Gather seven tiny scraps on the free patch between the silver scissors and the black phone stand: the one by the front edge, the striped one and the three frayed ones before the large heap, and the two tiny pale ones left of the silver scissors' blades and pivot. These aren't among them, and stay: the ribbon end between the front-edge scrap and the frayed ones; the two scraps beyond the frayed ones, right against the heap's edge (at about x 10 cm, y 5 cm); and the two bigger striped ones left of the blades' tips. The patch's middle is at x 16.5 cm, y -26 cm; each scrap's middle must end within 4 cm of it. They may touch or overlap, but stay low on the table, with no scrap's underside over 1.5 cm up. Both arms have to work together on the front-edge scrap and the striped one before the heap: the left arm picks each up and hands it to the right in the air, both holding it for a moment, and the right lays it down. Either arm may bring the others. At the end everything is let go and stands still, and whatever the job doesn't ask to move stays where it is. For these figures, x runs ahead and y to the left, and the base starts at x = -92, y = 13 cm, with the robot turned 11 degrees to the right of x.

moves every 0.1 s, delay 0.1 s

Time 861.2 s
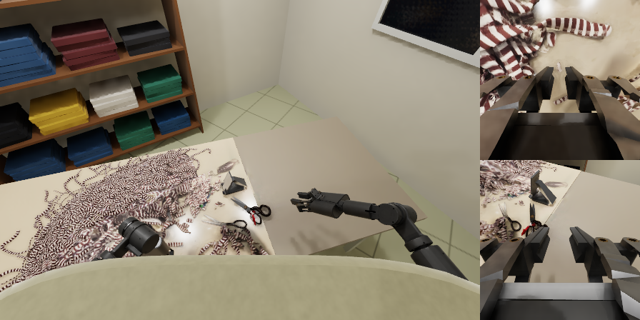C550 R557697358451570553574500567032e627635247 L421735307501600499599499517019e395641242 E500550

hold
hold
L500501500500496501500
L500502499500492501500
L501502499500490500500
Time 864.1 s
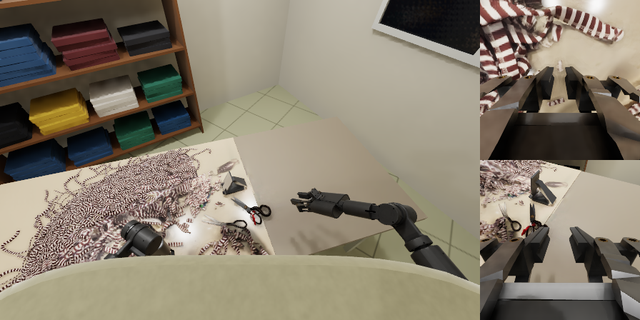C550 R557697358451570553574500567032e627635247 L422738306500600499595500533016e399642240 E500550

L500500500500500500495
L500500500500500500495
L500500500500500500495
L500501500500500500495
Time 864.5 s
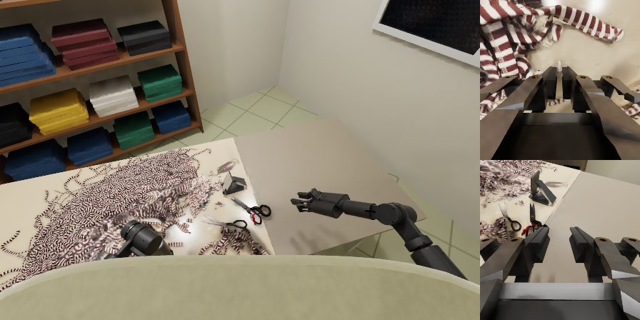C550 R557697358451570553574500567032e627635247 L422738306501600499595500533008e399642240 E500550

L500501500500500500495
L500500500500500500495
L500500500500500500508
hold
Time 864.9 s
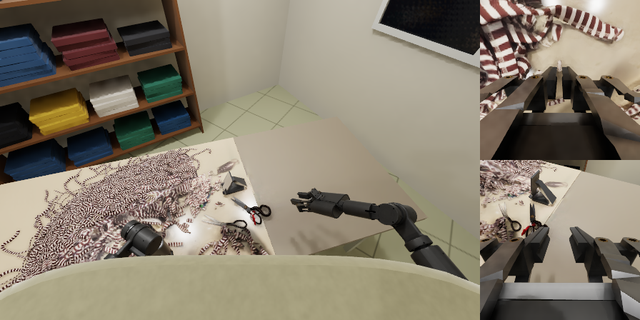C550 R557697358451570553574500567032e627635247 L422738306501600499595500533008e399642240 E500550

L500492500
L500483501
L510475513503500498500
L519470523506500497500
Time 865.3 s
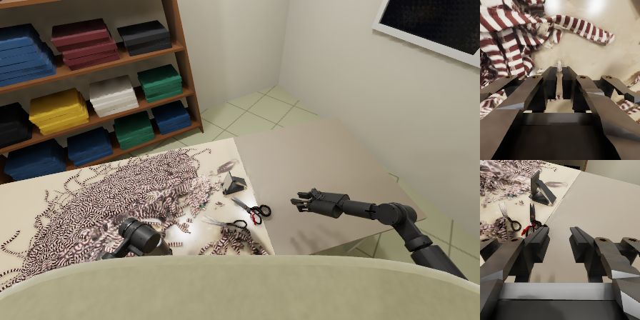C550 R557697358451570553574500567032e627635247 L422733307501600500594499533008e399642241 E500550

L524470529508500496500
L526470532509500495500
L521476527507500496500
L516482520505500497500
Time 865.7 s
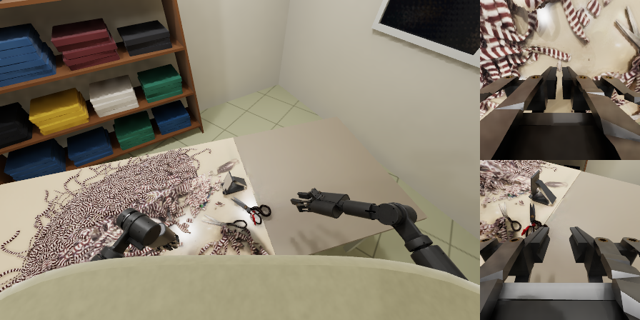C550 R557697358451570553574500567032e627635247 L431720318507599511594490532008e402642243 E500550

L508491510503500498500
L502498503
hold
hold
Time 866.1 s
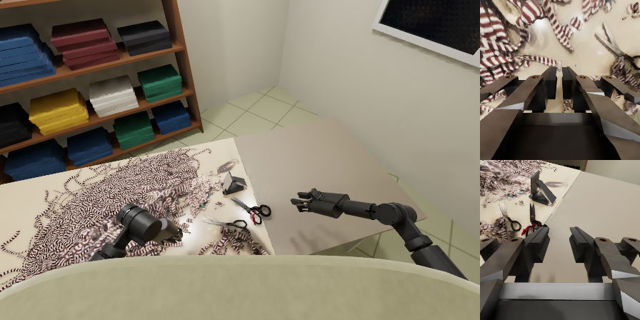C550 R557697358451570553574500567032e627635247 L435717322509599514594487532008e403642245 E500550

L503502503500501500500e501500503
L513505514503505500500e503499509
L525509527506510500500e505498517
L536512538508515499500e507497524
L543513545510518500500e508495530
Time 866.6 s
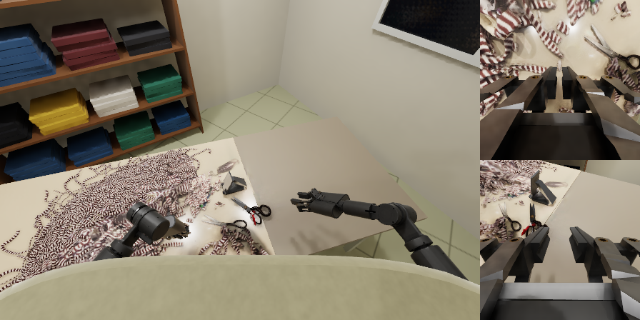C550 R557697358451570553574500567032e627635247 L442720329511598519597485521008e405641249 E500550

L548513548512519500500e509493533
L549512548513521500500e510491533
L545510546513521501500e510489534
L540507542513520502500e510488532
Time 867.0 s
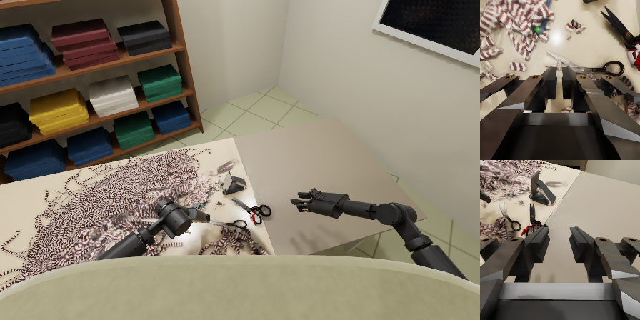C550 R557697358451570553574500567032e627635247 L461726349518593531598485489008e408638262 E500550

L532505536512519503500e509488529
L525504529510515502500e508489524
L517502523507511502500e506491519
L510501514504507502500e504494512
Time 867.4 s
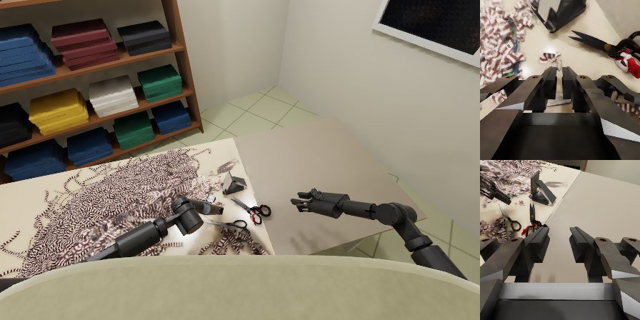C550 R557697358451570553574500567032e627635247 L474728362524589540592492463008e412633273 E500550

L504500506502503500500e501498504
hold
hold
hold
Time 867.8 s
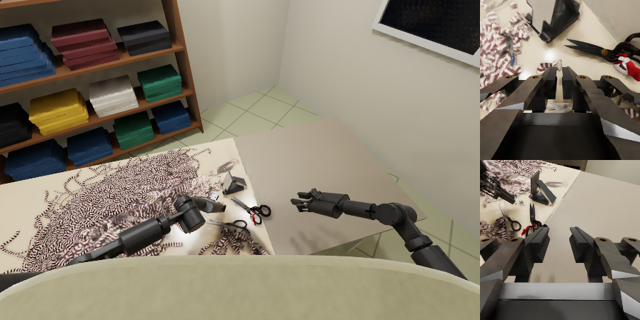C550 R557697358451570553574500567032e627635247 L476728365525587541591494458008e413631276 E500550

hold
L501506501
L503511502
L502511502
L502508502
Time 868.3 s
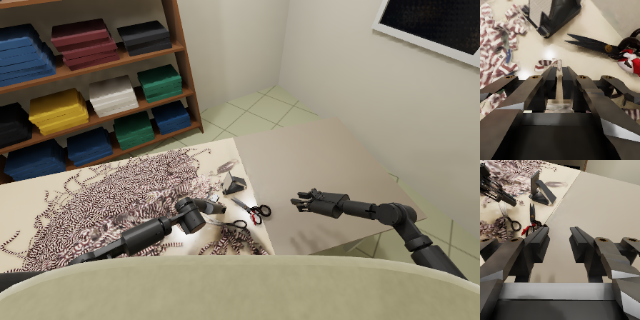C550 R557697358451570553574500567032e627635247 L477731365525588541591494458008e414631276 E500550

L500508501
L500505501e498497507
Le497498506
L500500500500500501514
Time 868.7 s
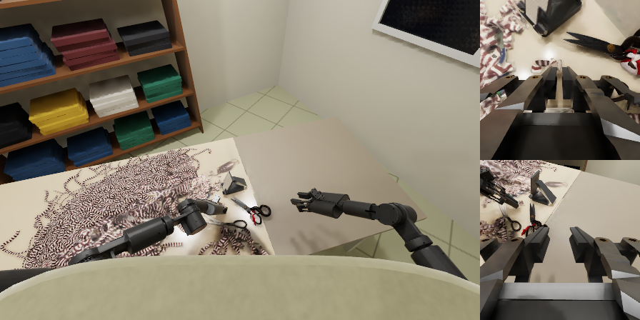C550 R557697358451570553574500567032e627635247 L478733365526587541591493458008e415630278 E500550

L499501500500499501513
L500501500500500500510
hold
hold
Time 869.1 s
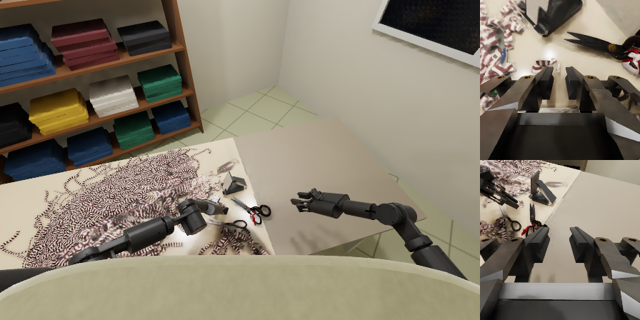C550 R557697358451570553574500567032e627635247 L477733365525588541591494458019e415630278 E500550

hold
hold
L498491499
L497481497500501501500
L487478486498504503500
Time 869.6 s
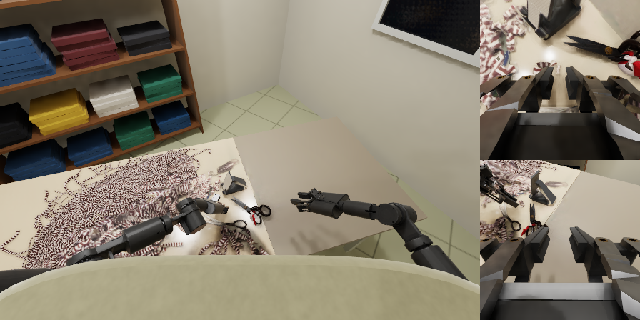C550 R557697358451570553574500567032e627635247 L477730366525587542591494458019e413630278 E500550

L478477476496508504500
L471476471496509505500e460504493
L471474471496509505500
L471474471496509505500
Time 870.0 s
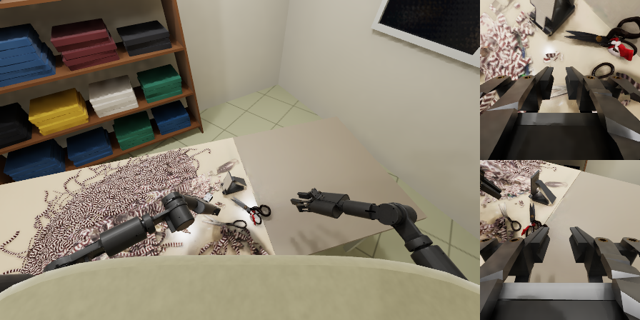C550 R557697358451570553574500567032e627635247 L468719357524590535586497448019e400632275 E500550

L471473471496509505500
L476479476496508505500e482501493
L482485483497506504500e491502493
L491494491498502501500
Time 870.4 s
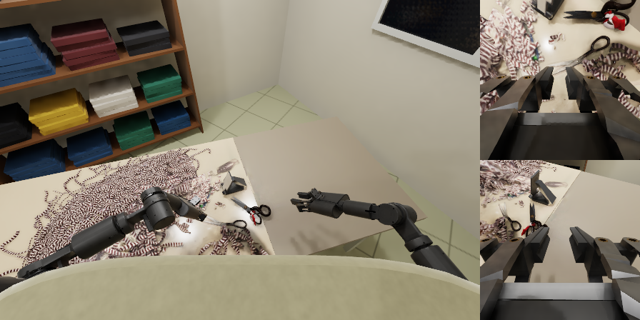C550 R557697358451570553574500567032e627635247 L457709346521594527579501438019e389632273 E500550

L498499497
hold
hold
hold
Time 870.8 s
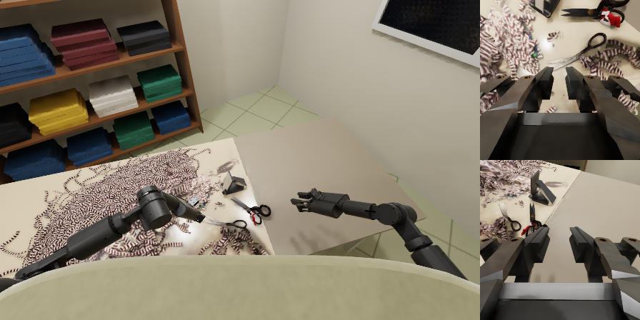C550 R557697358451570553574500567032e627635247 L457708344521594526578500437019e387632272 E500550

L491507492499503502500e495501496
L468521471497510507500e481502487
L442535445493518512500e464501476
L426540426490524515500e455497469
L423535420488525514500e454493468
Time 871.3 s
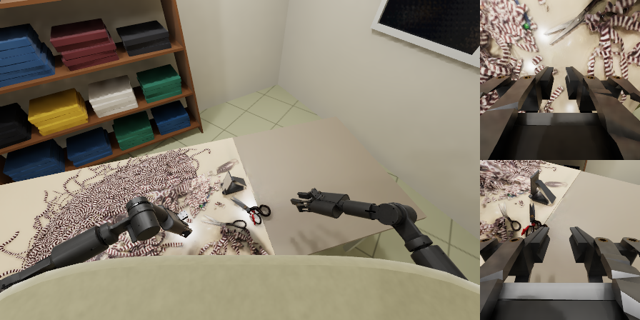C550 R557697358451570553574500567032e627635247 L440718329513598517563504423019e378632266 E500550

L434525429489522511500e460491473
L458513454492514506500e474492483
L482505481497505503500e490497493
L497501496
